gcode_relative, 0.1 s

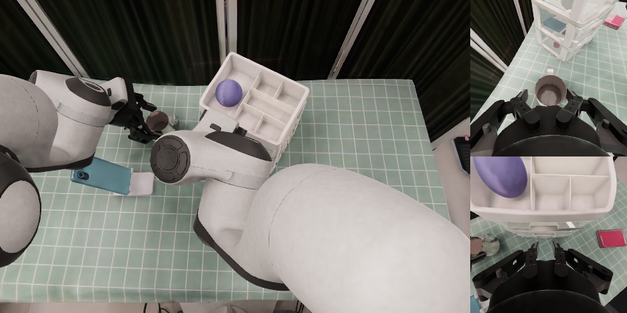R 469 -45 156, 39 -23 -89, -50 -87 0, 31. L 604 160 57, 17 -59 -79, -96 -28 0, 85. Camera 175 -64 878, 37 0 -93, 1 -100 0

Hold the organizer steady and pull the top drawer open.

T2 G91 G1 X-1.3 Y0.9 Z1.7
